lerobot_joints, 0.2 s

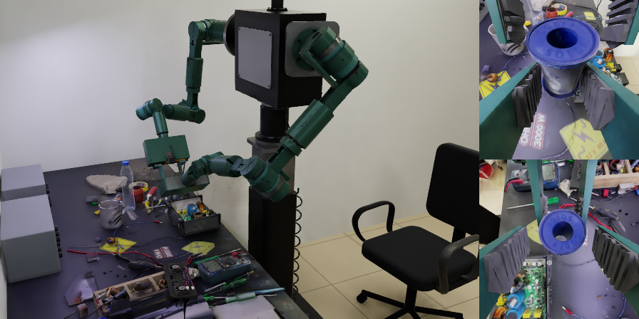R joints -89 83 81 -108 39 90 -58, 326 -106 239, 0 57 -82, 100 0 0, 57. L joints 46 83 -2 -72 -55 20 10, 328 -80 207, 0 -80 -59, -100 -1 0, 33. Torso joints 161. Base. Camera 774 1423 900, -39 -85 -34, -91 42 0
{"right_j1.pos": -88.6, "right_j2.pos": 83.0, "right_j3.pos": 81.3, "right_j4.pos": -107.8, "right_j5.pos": 39.0, "right_j6.pos": 90.5, "right_j7.pos": -58.4, "right_grip.pos": 72, "left_j1.pos": 46.0, "left_j2.pos": 83.1, "left_j3.pos": -2.2, "left_j4.pos": -72.1, "left_j5.pos": -55.4, "left_j6.pos": 19.7, "left_j7.pos": 10.3, "left_grip.pos": 41, "t1.pos": 160.7, "forward.pos": 0.0, "left.pos": 0.0, "turn_left.pos": 0.0}

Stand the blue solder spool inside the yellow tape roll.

{"right_j1.pos": -88.6, "right_j2.pos": 83.0, "right_j3.pos": 81.3, "right_j4.pos": -107.7, "right_j5.pos": 39.1, "right_j6.pos": 90.5, "right_j7.pos": -58.7, "right_grip.pos": 22, "left_j1.pos": 46.0, "left_j2.pos": 83.1, "left_j3.pos": -2.2, "left_j4.pos": -72.1, "left_j5.pos": -55.4, "left_j6.pos": 19.7, "left_j7.pos": 10.3, "left_grip.pos": 0, "t1.pos": 160.7, "forward.pos": 0.0, "left.pos": 0.0, "turn_left.pos": 0.0}
